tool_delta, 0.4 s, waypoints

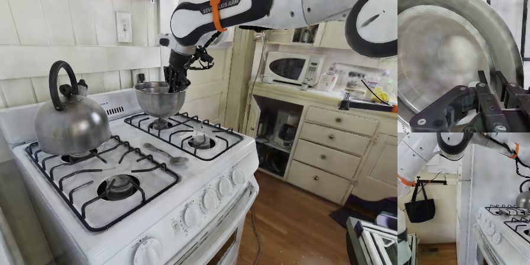R -92 202 768, -23 95 21, 67 31 -68, 16. Camera 330, 2 42 91, 100 -4 0

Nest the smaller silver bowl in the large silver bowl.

R479501453496504519518
